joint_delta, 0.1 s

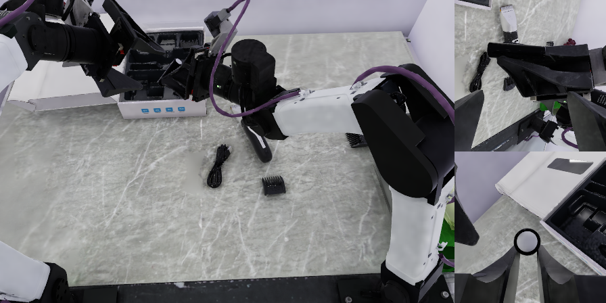R joints 38 112 66 43 -17 29, 397 100 189, 57 82 -4, 71 -51 -49, 18. L joints -9 89 81 -37 33 -45, 372 139 245, 51 -62 -59, 15 -61 78, 85. Camera -124 5 701, 55 -2 -83, -4 -100 0

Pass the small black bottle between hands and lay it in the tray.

R492494505503478510482 L499501501504486507500
